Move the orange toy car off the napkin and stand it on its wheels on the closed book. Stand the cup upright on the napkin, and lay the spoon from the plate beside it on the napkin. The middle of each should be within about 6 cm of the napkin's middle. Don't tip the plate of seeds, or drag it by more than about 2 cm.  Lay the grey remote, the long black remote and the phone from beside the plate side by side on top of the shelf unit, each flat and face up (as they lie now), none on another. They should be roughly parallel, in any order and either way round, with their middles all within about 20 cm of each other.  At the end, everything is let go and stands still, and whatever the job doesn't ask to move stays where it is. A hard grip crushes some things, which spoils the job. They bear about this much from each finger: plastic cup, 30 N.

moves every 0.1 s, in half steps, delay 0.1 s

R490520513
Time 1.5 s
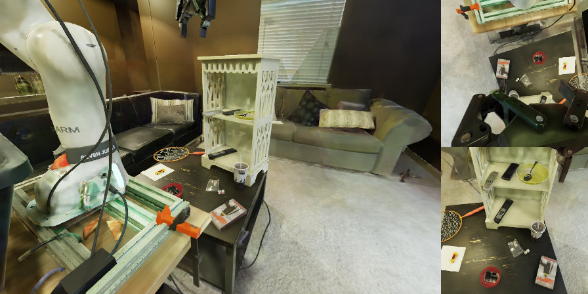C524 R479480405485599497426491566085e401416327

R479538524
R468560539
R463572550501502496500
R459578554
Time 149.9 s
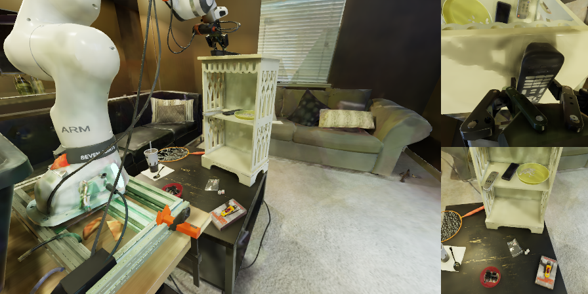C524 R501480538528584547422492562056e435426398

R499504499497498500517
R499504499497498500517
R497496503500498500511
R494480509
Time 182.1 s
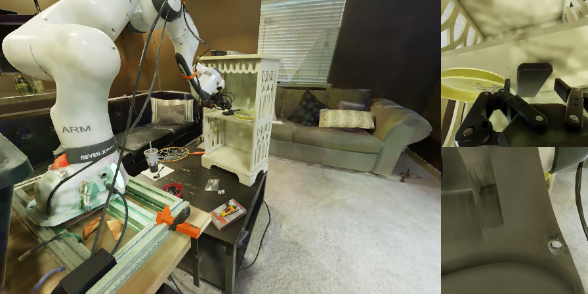C524 R514563535554574540442498581074e444455420

R506520514
R504516513
R502514513
R502514510
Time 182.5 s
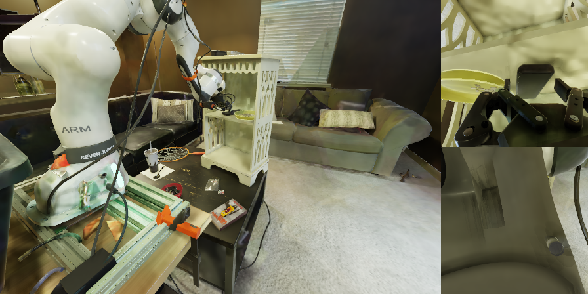C524 R515564535554574540442498581074e445456421

R500512508
R502510507
R501504504
hold
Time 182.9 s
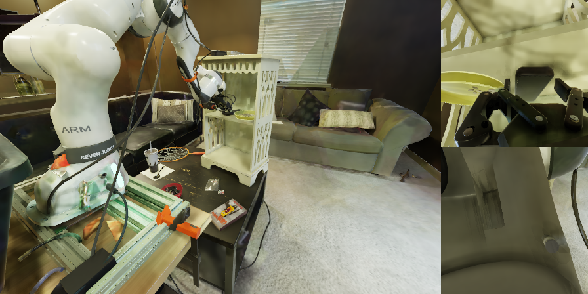C524 R515566536554574540441499581074e445458422

hold
hold
hold
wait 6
R500498497497502500460
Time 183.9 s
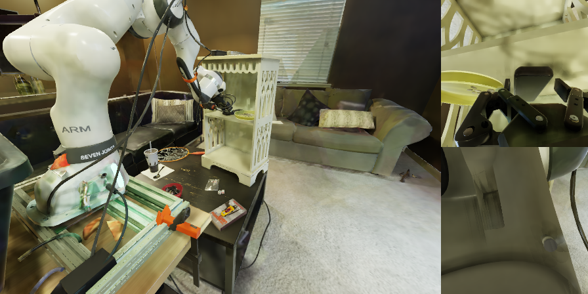C524 R515566537554574540441499581074e445458422

R500498497497502500460
R499500496497502500460
R499500496499502499460
R497500497500502500460
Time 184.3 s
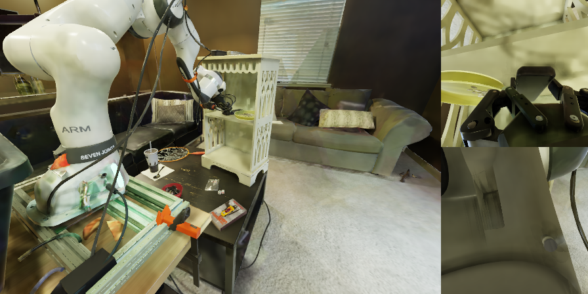C524 R515566537554574540441499581056e445458422

R497500497500502500460
R497500497500502500460
hold
hold
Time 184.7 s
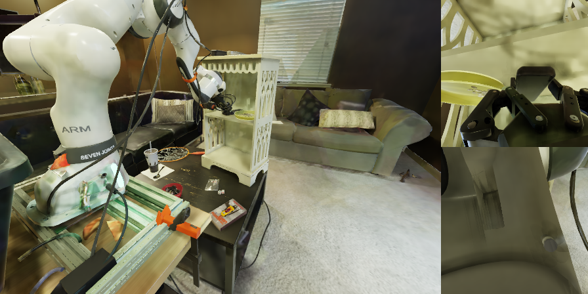C524 R515566537554574540441499581056e445458422

hold
hold
hold
hold
hold
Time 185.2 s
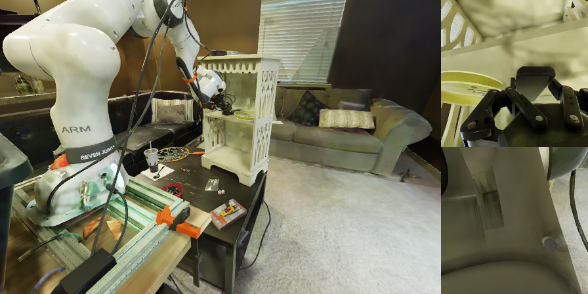C524 R515566537554574540442499581056e445458422

hold
hold
R497478494
R494456492499498499490
R478446471496494501490
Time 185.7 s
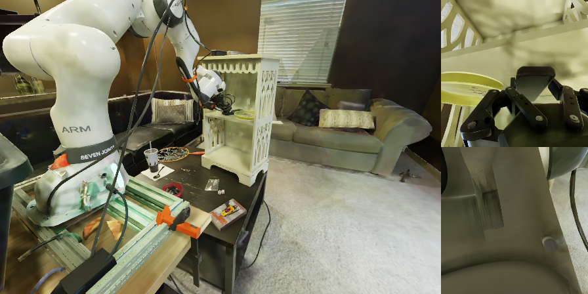C524 R514566536554575539442499582056e445456421

R464436454494488503490
R470448457494488503490
R459456444493486504490
R452466437492482506490
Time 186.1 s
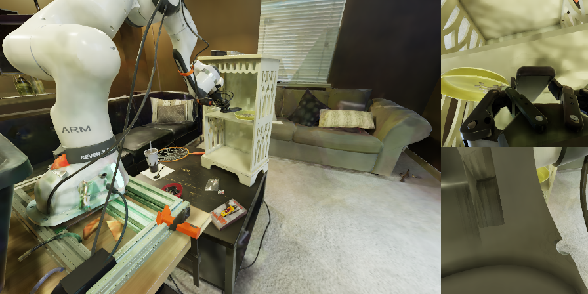C524 R510560530552576538441500580056e443448417

R442472427492480509490
R452474443493482507490
R454472439494484509490
R454470436494484509490
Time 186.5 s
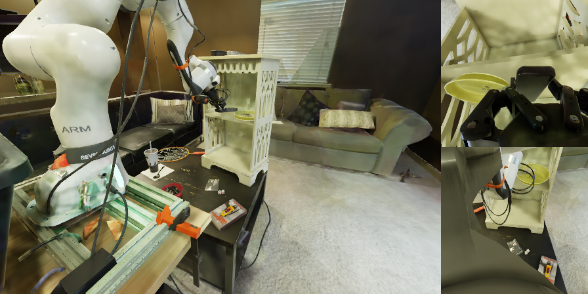C524 R502558521547580537436502577057e441440411

R448470427496484510490
R459470444497486509490
R458464443497486509490
R457462441497488509490
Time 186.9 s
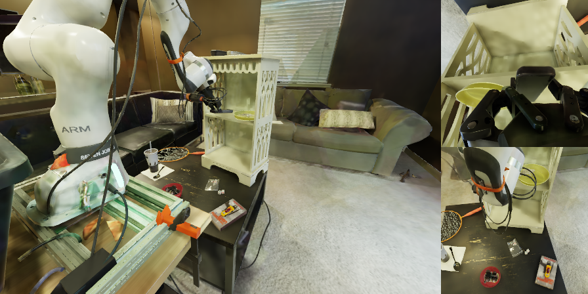C524 R495558510543583535434503575057e439433405

R451462433499488510490
R461464448500490508490
R461464446500490508490
R458462446499490510490
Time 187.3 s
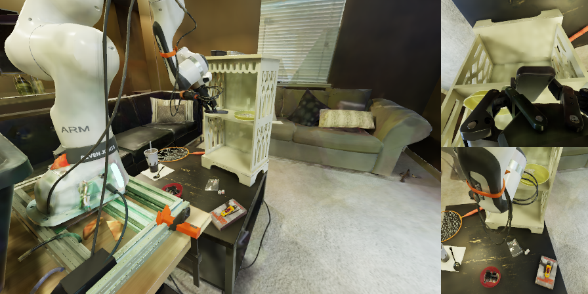C524 R487556500539586533431503573057e437427398

R452462437499490510490
R465464453500490508490
R465458450500492508490
R464454448500492508490
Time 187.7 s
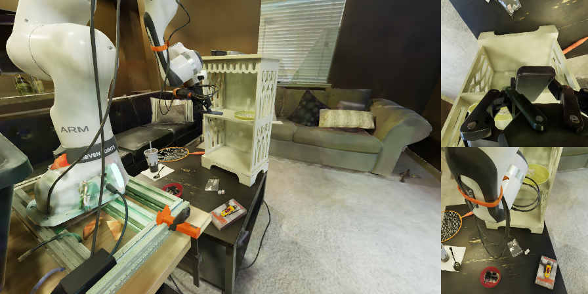C524 R480554491534589531429503571057e435422390

R474458461502492507490
R480452464502494507490
R485446466503494506490
R491440472503496506490
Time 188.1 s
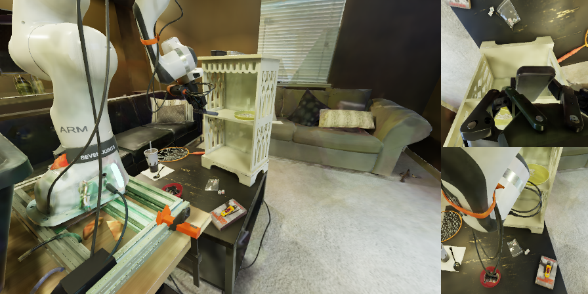C524 R474552483530591530428501569056e432417383

R497434475
R502430480
R508428483
R512422487501500499490
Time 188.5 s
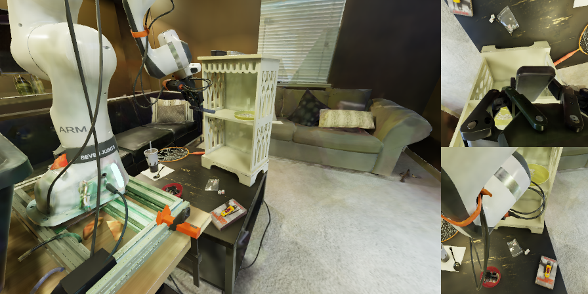C524 R471546478528591530427500569056e429414375

R517416491
R524404498504502499490
R528392502506502497490
R534372502507502496490
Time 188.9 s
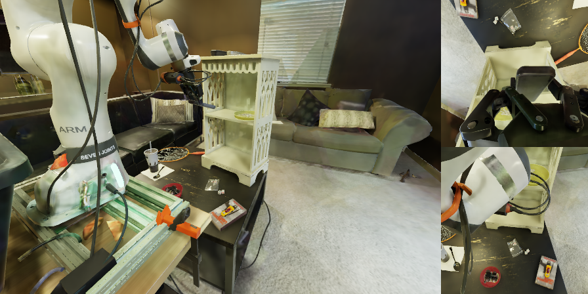C524 R472537475528592528429500570056e424412366

R538354504507504496490
R543334505507504496490
R547320506508506497490
R538358512508502497490
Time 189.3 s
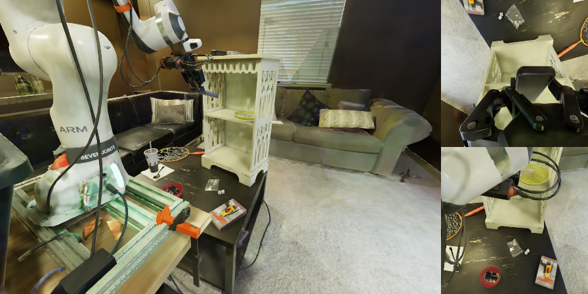C524 R476519472531591528432501573056e419410356

R538356512508502497490
R541354512507504498490
R546336513507504498490
R539366518507502498490
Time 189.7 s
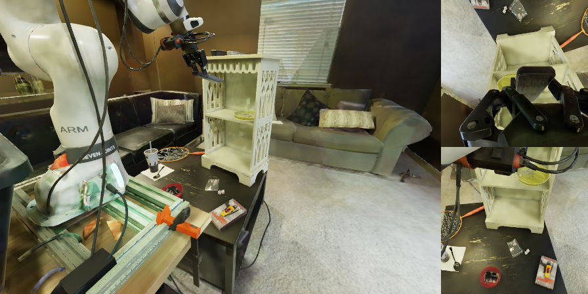C524 R481502471534590528435502576056e416410347

R539358518507502498490
R540354516506502500490
R546334516507504501490
R539364521507502501490
